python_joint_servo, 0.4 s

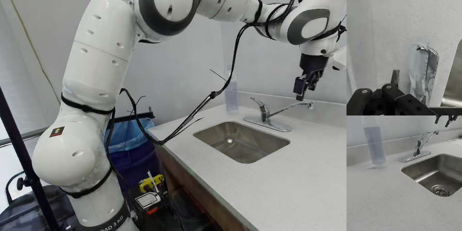R joints -11 31 1 -81 20 122 -111, 758 -80 177, 24 24 -94, -97 0 -25, 77. Camera 32 -435 396, 41 86 -31, 86 -48 -17
arm.servo_j([-0.191, 0.541, 0.009, -1.406, 0.344, 2.130, -1.941])
arm.gripper.move(0.077)

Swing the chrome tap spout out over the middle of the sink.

arm.servo_j([-0.169, 0.658, 0.016, -1.347, 0.344, 2.211, -1.893])
arm.gripper.move(0.049)
